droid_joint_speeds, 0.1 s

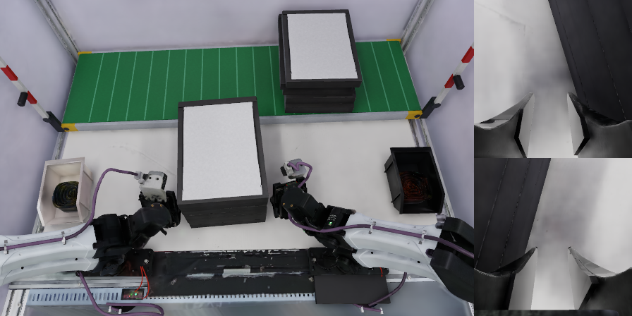R joints 58 50 7 4 27 31, 174 -137 37, 75 36 -56, 33 -93 -16, 36. L joints -68 40 6 -12 -40 -44, 154 161 40, 79 -26 -55, -20 -97 17, 38. Camera -177 -51 953, 46 3 -89, 0 -100 -4

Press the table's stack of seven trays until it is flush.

[0.29, 0.27, 0.12, 0.00, 0.22, 0.22, 0.54, -0.26, 0.50, 0.14, 0.13, -0.15, -0.27, 0.53]
